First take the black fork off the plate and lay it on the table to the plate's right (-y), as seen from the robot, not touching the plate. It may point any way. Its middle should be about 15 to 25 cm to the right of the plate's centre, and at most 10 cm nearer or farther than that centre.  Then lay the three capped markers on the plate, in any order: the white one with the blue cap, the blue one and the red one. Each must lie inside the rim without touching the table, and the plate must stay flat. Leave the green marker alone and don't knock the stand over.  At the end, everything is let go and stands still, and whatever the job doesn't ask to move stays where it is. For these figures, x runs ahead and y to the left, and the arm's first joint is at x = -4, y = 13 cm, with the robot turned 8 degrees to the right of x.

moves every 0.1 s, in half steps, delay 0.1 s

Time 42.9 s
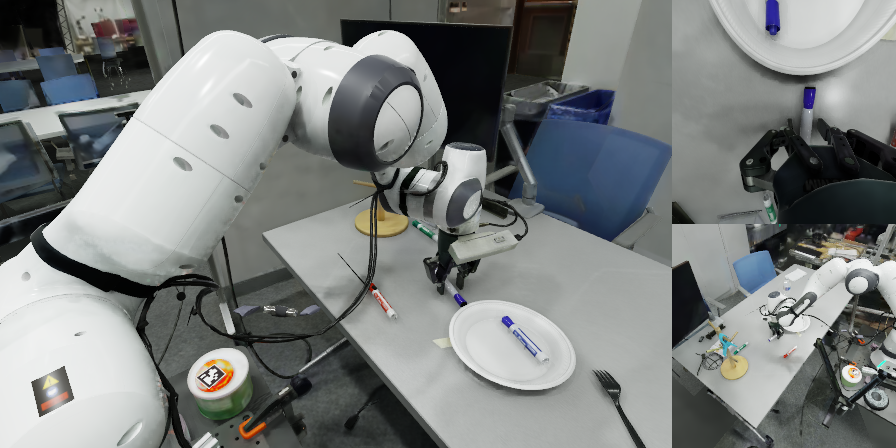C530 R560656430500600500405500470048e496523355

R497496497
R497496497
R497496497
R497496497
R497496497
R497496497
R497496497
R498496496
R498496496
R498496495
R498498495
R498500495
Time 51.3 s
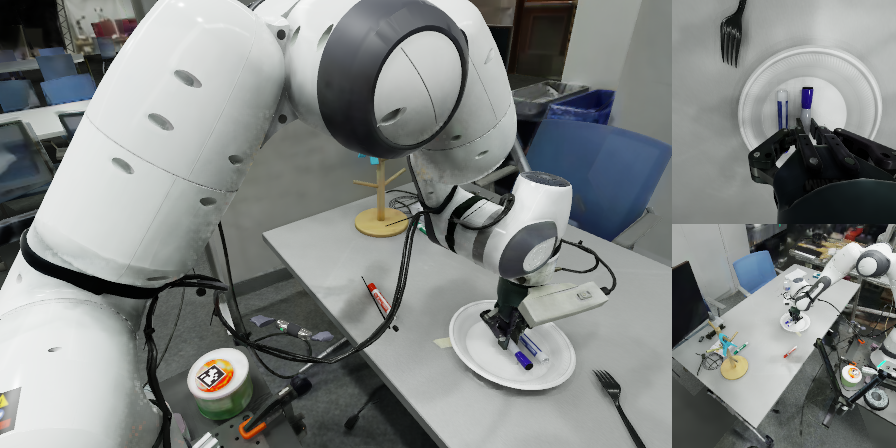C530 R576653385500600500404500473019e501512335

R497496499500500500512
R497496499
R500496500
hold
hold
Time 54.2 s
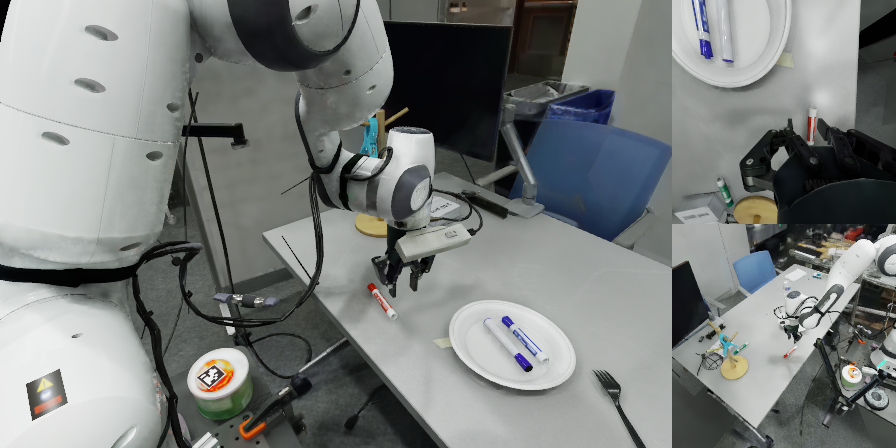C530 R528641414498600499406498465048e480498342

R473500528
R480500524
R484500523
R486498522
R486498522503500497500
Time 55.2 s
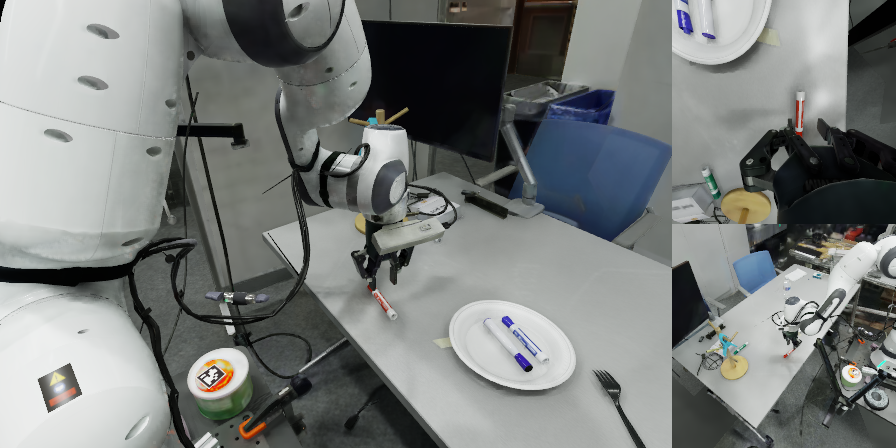C530 R519641420498600498407498463048e477497345

R501500513
R502500510
R502500510
R502500510
R502500510
R503500507
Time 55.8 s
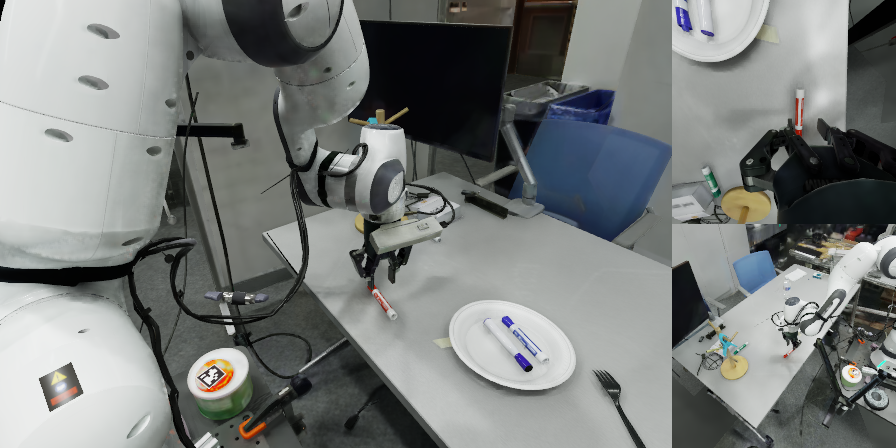C530 R518641421499600499407498464048e477497345

R503502503
R504502500
hold
hold
hold
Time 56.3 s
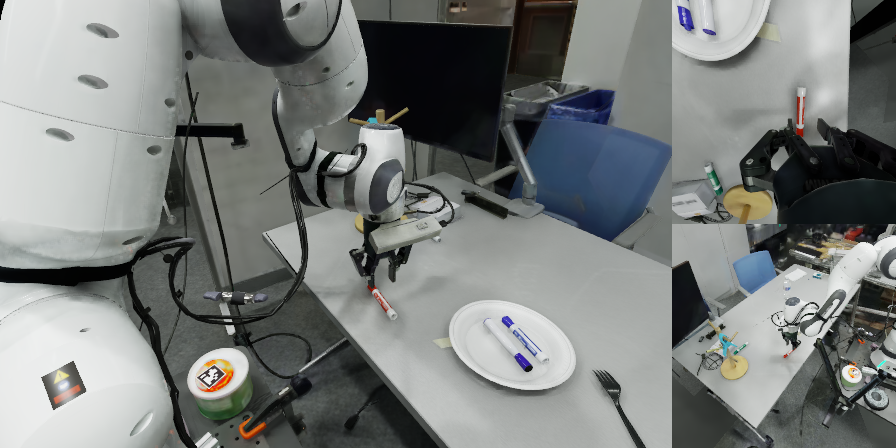C530 R519641422500600500407499464048e476498346

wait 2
R500524500
R500540500
R501554502
R502554504
R502552505
R504544509
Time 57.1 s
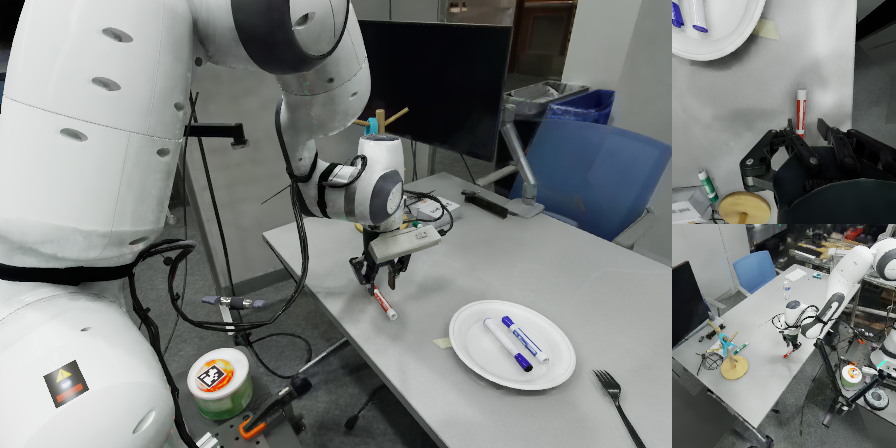C530 R518648421500600499407500464048e478500348

R505536511
R506532513
R508528512
R508528514
R508526514
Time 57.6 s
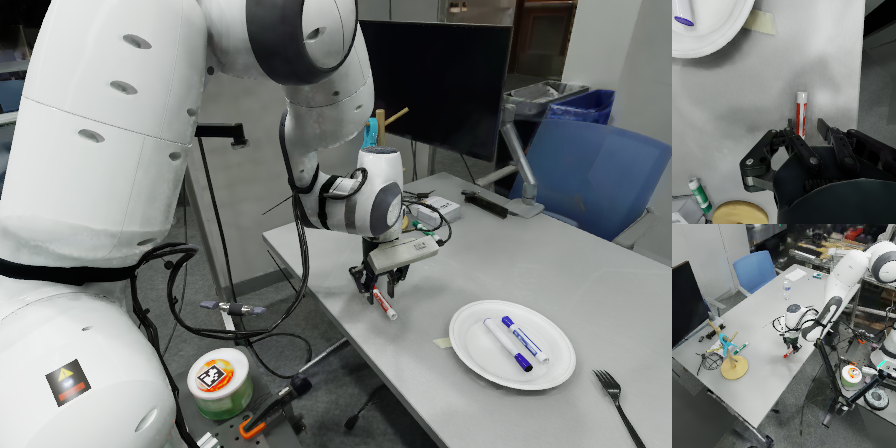C530 R518652420500600499407499464048e480502350

R508526514
R508520514
R508516512
R508512512
R508510512
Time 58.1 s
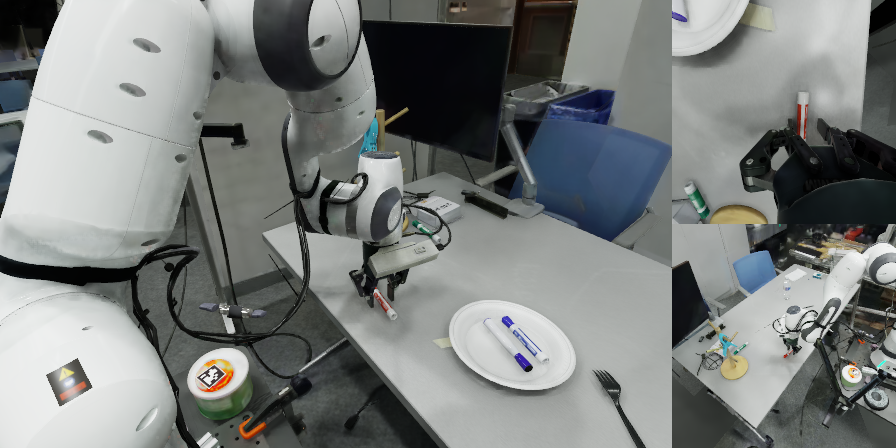C530 R518654420500600499407499464048e480504351

R508510512
R508510512
R507510510
R503508507
R502506504
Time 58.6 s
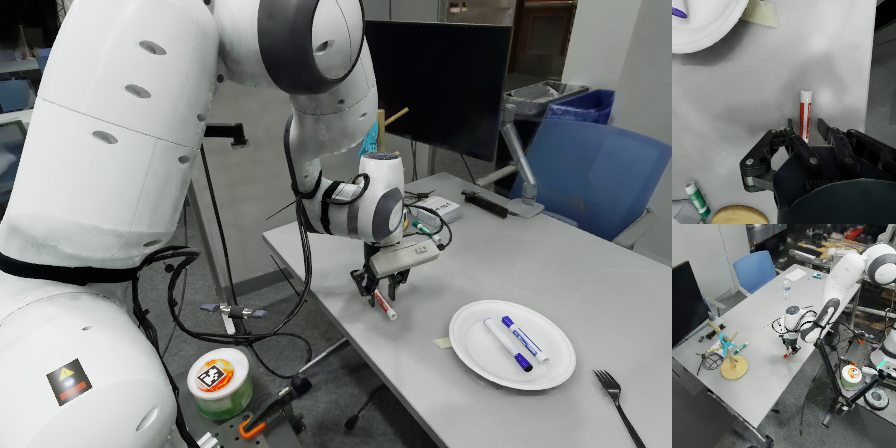C530 R519655422500600500407500464048e481505351

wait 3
R499496498
R499496498
R498496496
R498496496
R498496496
R498496496
R498496496
R498496496
R498496496
R498496496
R498496496
R498496496
R498498496
R498498496
R498498496
R498500496
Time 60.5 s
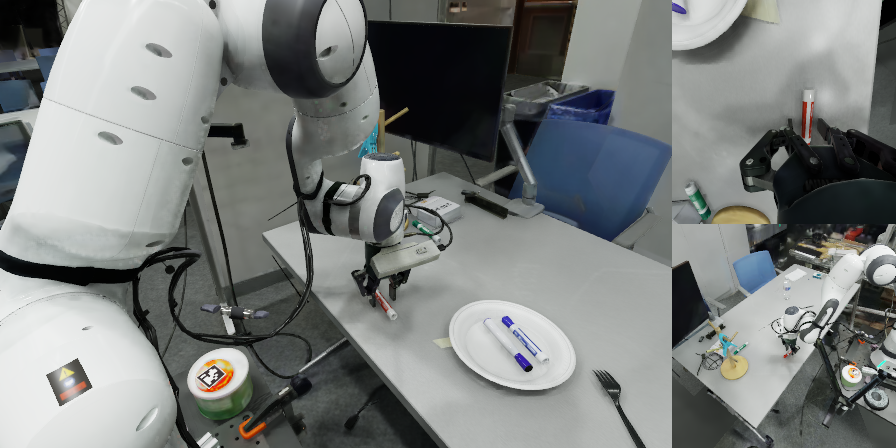C530 R519655422500600500407500464048e481505352

hold
hold
hold
hold
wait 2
R500500500502498499460
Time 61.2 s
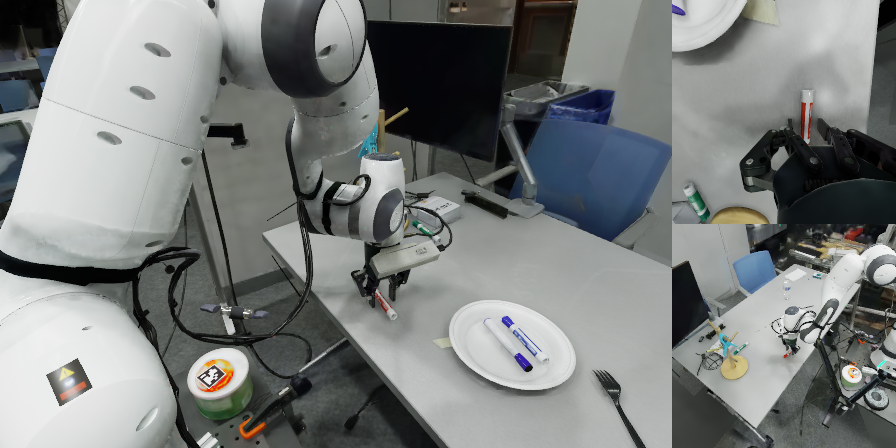C530 R519655422499600500407499464048e481505352

R500500500502498499460
R500500500502498499460
R501500502502498499466
R501500502502498499475
R501500502502500499483
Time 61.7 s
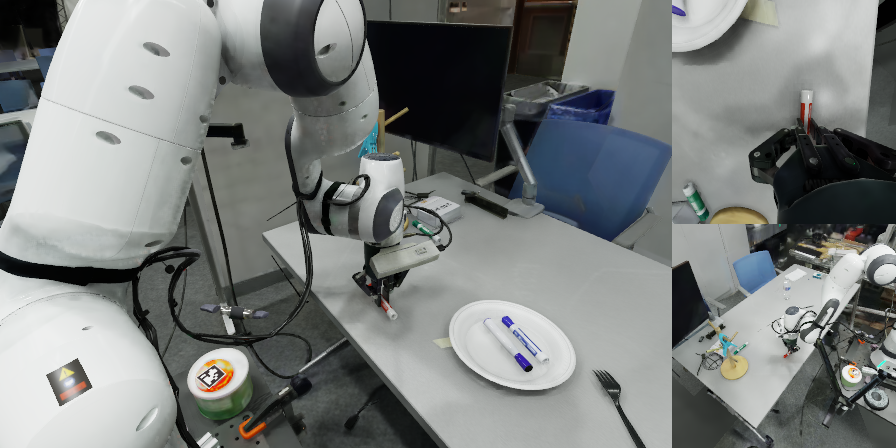C530 R519655422500600499407499464017e481505351

R502500504502500499484
R502500504502500499484
hold
hold
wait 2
R502480499
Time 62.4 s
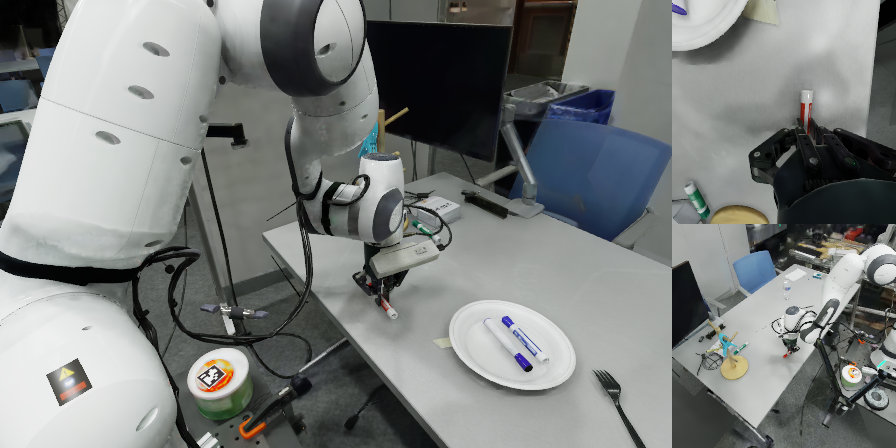C530 R519655422500600500407500463017e481504351

R503458497
R523434479
R542416457499504503490
R555428438497504503490
R562446428496504506490
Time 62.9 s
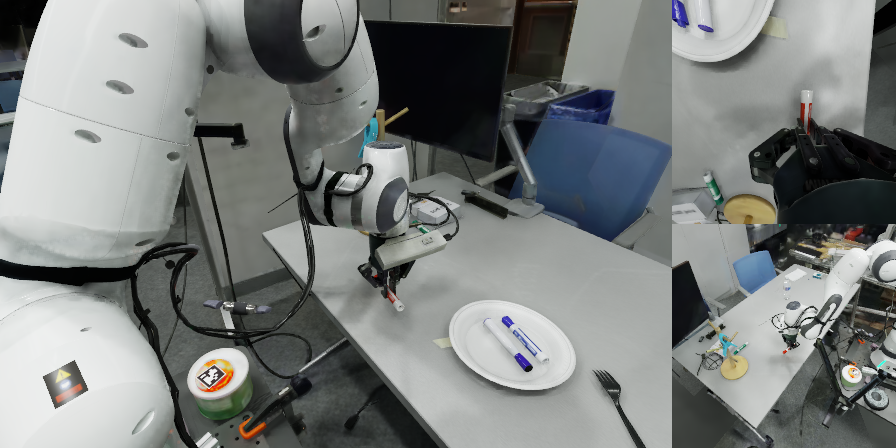C530 R526646419503600501406503465017e480501347

R558468425496504506490
R533484448497502508490
R531494453497502508490
R536498453498502510490
R548498446498504510490
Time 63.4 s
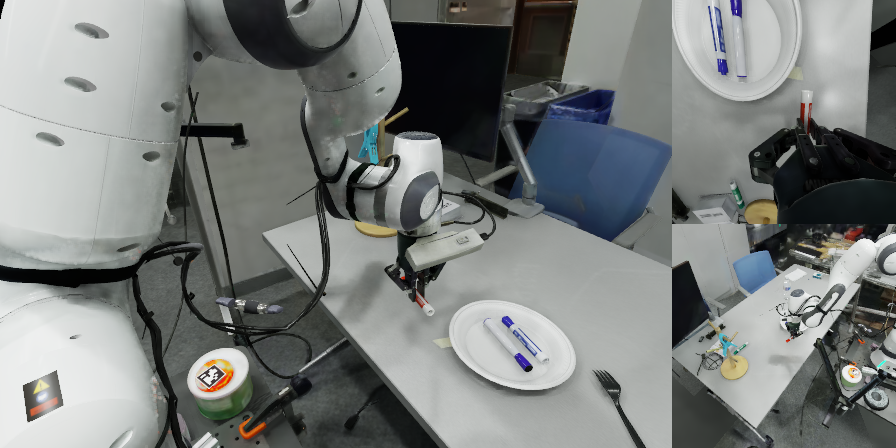C530 R536642409503600501406503467017e481497340

R538496457499502507490
R545496453499502507490
R549496454499502507490
R558496448499504507490
R546496462499502507490
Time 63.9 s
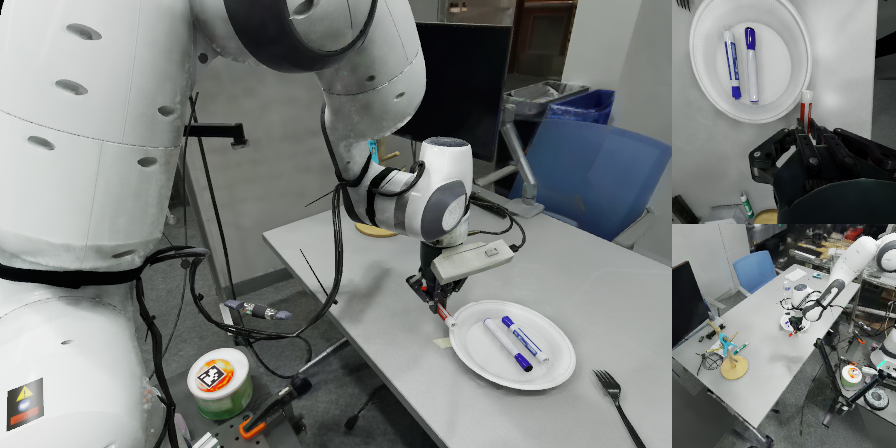C530 R546642399503600501405503469017e484497336

R550500460499502507490
R554502460499502507490
R563506454499504507490
R549508467500502509490
R550524469500502509490
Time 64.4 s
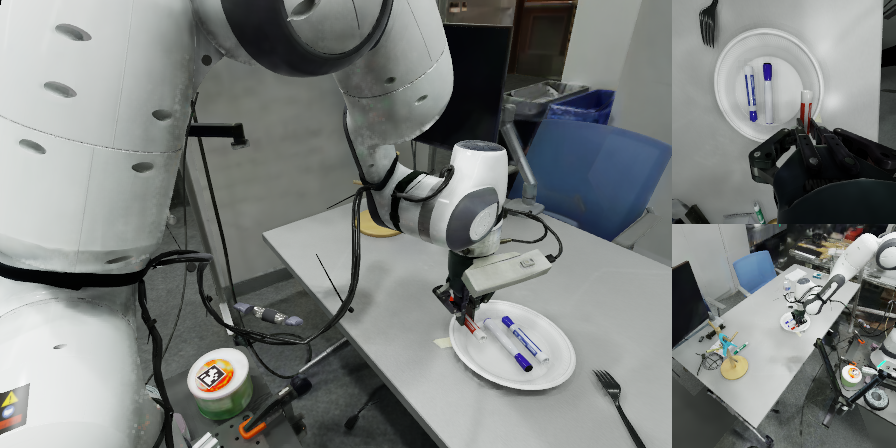C530 R558640388504600500404504471017e487498332

R546534475500502509490
R544542476500502509490
R544542480500502509490
R531544490501502508490
R522544501501500508490
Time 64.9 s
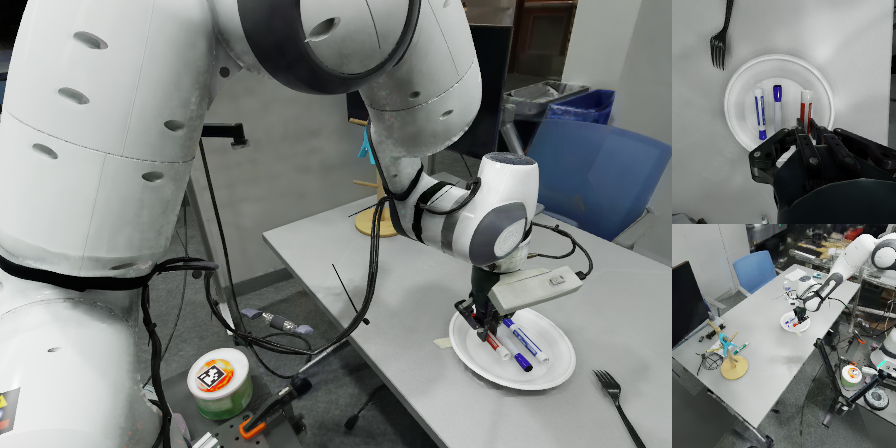C530 R564644381503600499404503473017e491500331

R513542509501500508490
R510540513502500505490
R511536515
R513536514
R513532514
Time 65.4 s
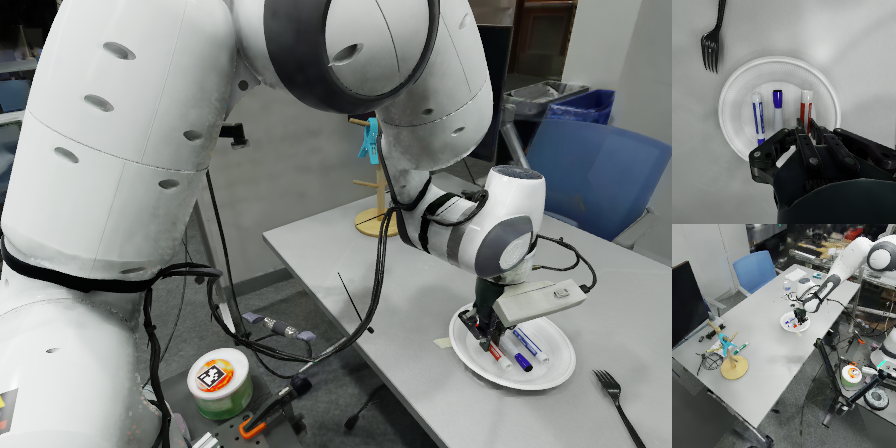C530 R565649380501600499404501473017e494503332

R515530513
R514528511
R512524512
R512520512
R512518512
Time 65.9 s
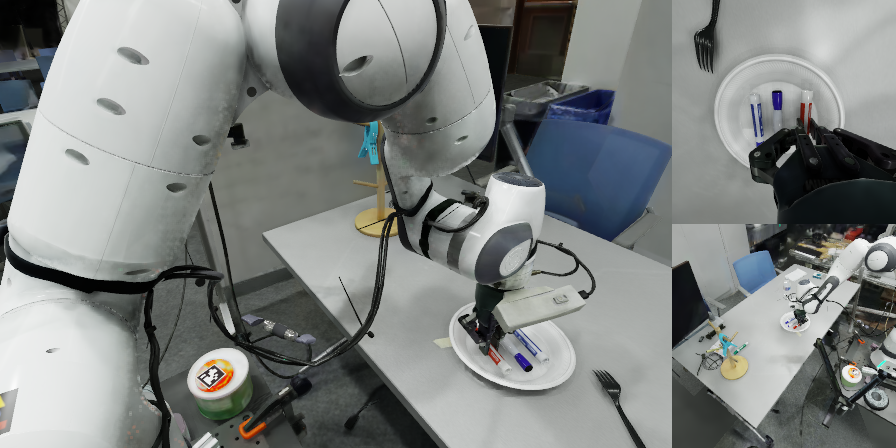C530 R565651380501600499404500473017e495505332

R513516514
R513516514
R509516511
R506512508
R502506505
